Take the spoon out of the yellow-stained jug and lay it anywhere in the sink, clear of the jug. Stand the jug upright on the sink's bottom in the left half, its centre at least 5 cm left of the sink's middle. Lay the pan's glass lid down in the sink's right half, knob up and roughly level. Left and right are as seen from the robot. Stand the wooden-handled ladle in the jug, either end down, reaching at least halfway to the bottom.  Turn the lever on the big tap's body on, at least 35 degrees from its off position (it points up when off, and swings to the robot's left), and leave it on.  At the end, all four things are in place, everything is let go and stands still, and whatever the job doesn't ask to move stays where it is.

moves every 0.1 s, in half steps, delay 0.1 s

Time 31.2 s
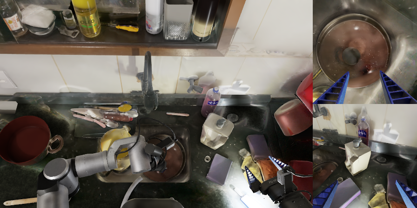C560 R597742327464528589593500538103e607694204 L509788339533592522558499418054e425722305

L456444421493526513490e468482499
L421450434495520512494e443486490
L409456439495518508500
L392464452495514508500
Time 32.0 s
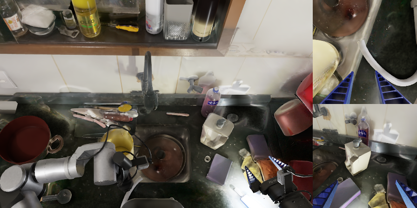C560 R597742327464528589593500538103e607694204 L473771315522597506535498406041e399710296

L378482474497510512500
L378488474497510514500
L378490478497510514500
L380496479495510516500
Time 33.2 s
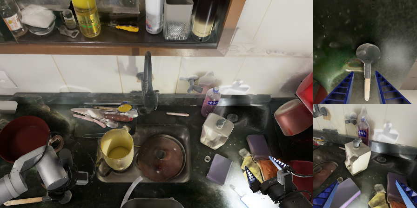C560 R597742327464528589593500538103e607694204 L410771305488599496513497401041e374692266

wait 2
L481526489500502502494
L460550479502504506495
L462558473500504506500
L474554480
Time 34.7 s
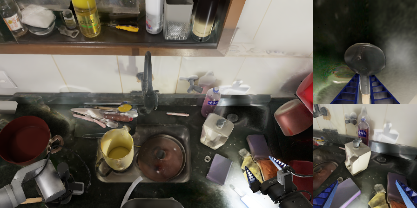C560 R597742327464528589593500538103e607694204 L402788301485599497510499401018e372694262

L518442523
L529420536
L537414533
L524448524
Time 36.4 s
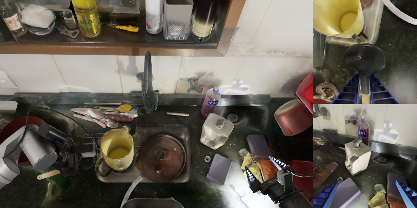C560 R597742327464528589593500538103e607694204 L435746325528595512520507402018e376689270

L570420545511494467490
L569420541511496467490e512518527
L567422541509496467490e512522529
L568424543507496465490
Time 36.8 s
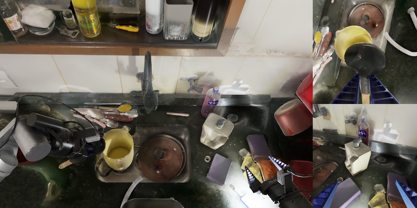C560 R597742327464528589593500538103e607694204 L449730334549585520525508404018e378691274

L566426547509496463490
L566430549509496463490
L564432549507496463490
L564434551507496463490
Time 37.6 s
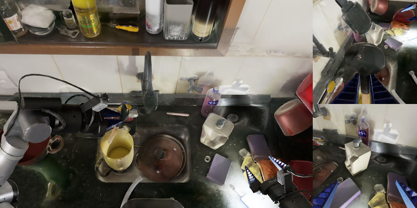C560 R597742327464528589593500538103e607694204 L475706353582549531534503406018e385701285

L511568509501500492490e497558492
L502590502e495564482
L498602496
L498602496
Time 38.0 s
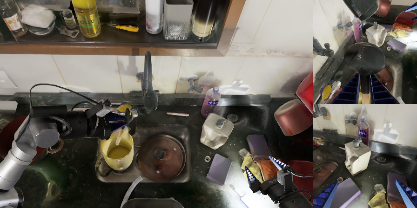C560 R597742327464528589593500538103e607694204 L477720356584544532534503406018e385711283

L498604496
L498606496
L498584496
L498564498
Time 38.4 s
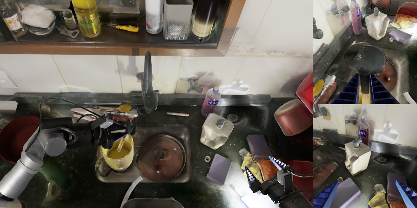C560 R597742327464528589593500538103e607694204 L476741355584544532534503406018e384721279

L498550500
L500550500
L500546500
L500542500e511534491
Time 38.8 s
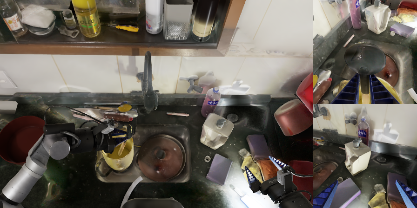C560 R597742327464528589593500538103e607694204 L476752355584544532534503406018e385727277

L500524500e509524493
L500504500
L498496502
hold
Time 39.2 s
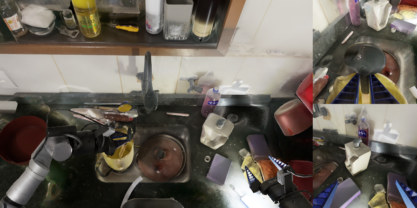C560 R597742327464528589593500538103e607694204 L476756355584544532534502406018e386731276

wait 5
L500500500500500500540
L500500500500500500540
L500500500500500500540
L500500500500500500523
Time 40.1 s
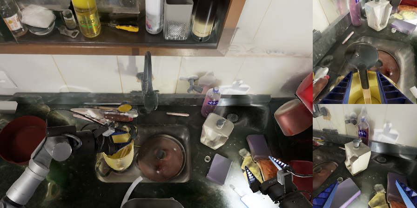C560 R597742327464528589593500538103e607694204 L476756355584544532534502406052e386731276

L500500500500500500509
hold
hold
hold
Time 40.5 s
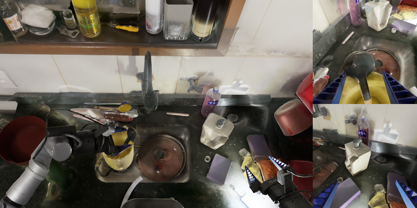C560 R597742327464528589593500538103e607694204 L476756355584544532534502406067e386730275

hold
L479478492
L457456483
L451444486
L459442489502496500500
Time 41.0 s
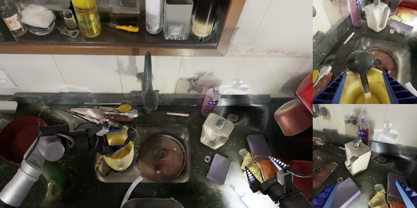C560 R597742327464528589593500538103e607694204 L470750353584544532534502406067e383727273

L489440507506490500483
L516440523508486501483
L540440545510480501475
L549444562510474499484e524484546
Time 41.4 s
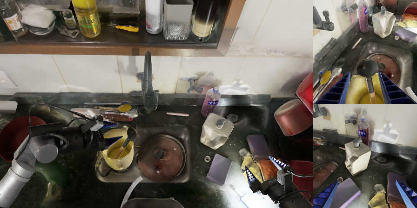C560 R597742327464528589593500538103e607694204 L469737357580542542544506410049e381721274

L548458574508474497491e537494555
L543468583506474496500
L543478585500470496500
L549478580498470494500
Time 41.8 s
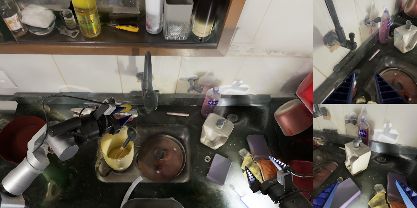C560 R597742327464528589593500538103e607694204 L477729374570538560562508422036e388719284

L545480561498476494500
L538486543496480496500
L522494522496490498500
L510500505
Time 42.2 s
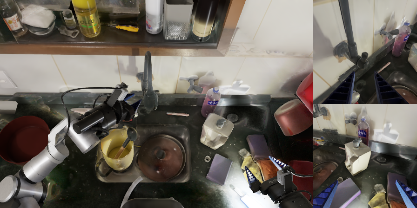C560 R597742327464528589593500538103e607694204 L485725385560537570575504434036e398719294

L498506502
L500504500
L500504500
L500504500
hold
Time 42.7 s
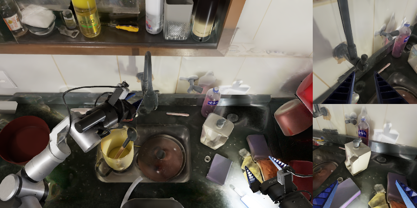C560 R597742327464528589593500538103e607694204 L486725386560538570575503434036e399719295

hold
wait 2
L513498511498492498494
L526496522496482496494
L532500528498486496500
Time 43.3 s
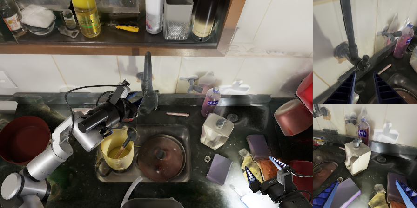C560 R597742327464528589593500538103e607694204 L487725387557538573578502438033e402719296

L531508532500492498500
L523516534
L521514532498498498500
L504510520493494491495
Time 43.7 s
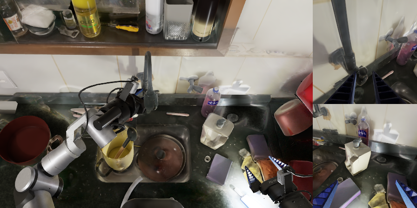C560 R597742327464528589593500538103e607694204 L493727394554538575582500442031e409721300

L492504505491492485495
L484502499488490481493
L482500499486490479495
L480504500484490477500
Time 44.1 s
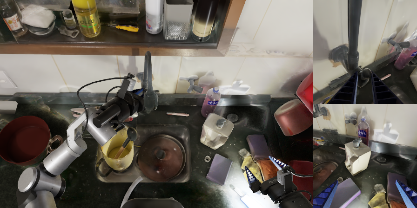C560 R597742327464528589593500538103e607694204 L492728395554538575584486447025e411723300

L478508502484488477500
L478512502484486479500
L478514500484488479500
L480514502484488479500
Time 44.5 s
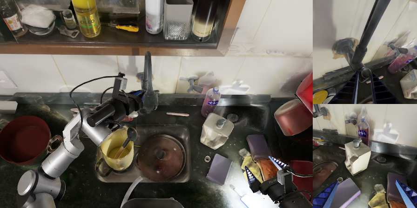C560 R597742327464528589593500538103e607694204 L489730394554538575584466457023e410726298

L482516501484488477500
L484516501486488481500e505528490
L486516501489490483500e507526489
L492508501493494491500
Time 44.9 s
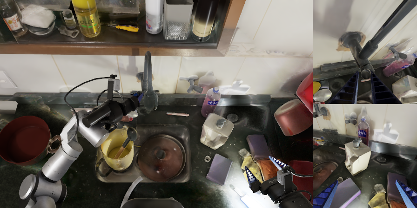C560 R597742327464528589593500538103e607694204 L487733394554538575580450468023e410730296

L492506501
L494502502
L494502502
L494502502
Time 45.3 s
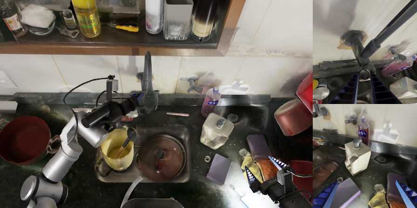C560 R597742327464528589593500538103e607694204 L486733394554538575579447470023e410731296

L496502502
L496502502
L496502502
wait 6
L480484474500500500511
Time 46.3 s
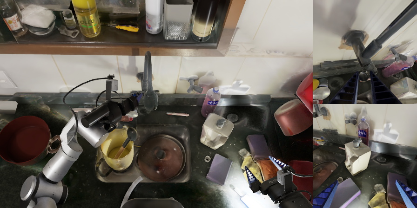C560 R597742327464528589593500538103e607694204 L486734394554538575579447470023e409731295

L462470447500500500511
L454440429502500498511
L455418419502502498505
L460416431
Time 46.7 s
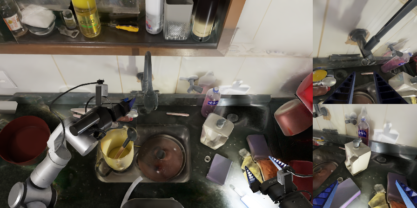C560 R597742327464528589593500538103e607694204 L477726384553539576580447472036e401730291

L469428442
L487460467
L501484490
L506498496
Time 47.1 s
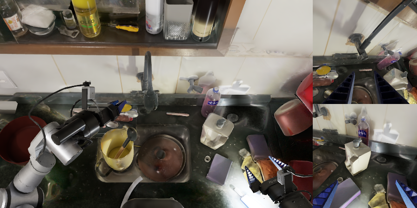C560 R597742327464528589593500538103e607694204 L471715375553538576580447471037e394725288

L506498496
L506498496
L506498496
L506498498
L504498498
hold
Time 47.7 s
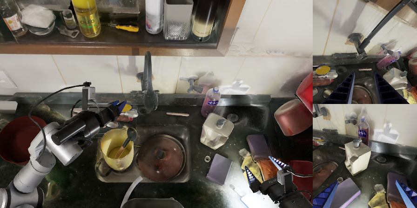C560 R597742327464528589593500538103e607694204 L471715375553538576580447471037e394725288

hold
hold
hold
hold
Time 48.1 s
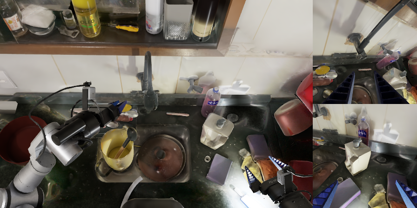C560 R597742327464528589593500538103e607694204 L471715375553538576579447471037e394725288

hold
hold
hold
hold
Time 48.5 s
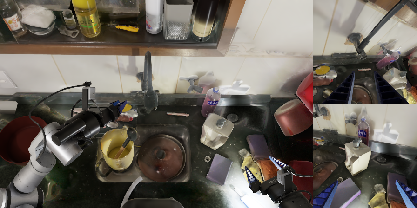C560 R597742327464528589593500538103e607694204 L471715374553538576579447471037e394725288

hold
hold
hold
hold
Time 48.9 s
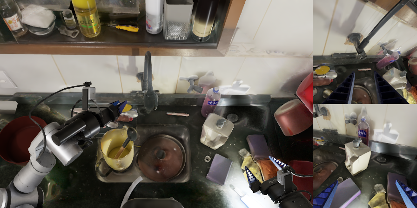C560 R597742327464528589593500538103e607694204 L471715374553538576579447471037e394725288

done
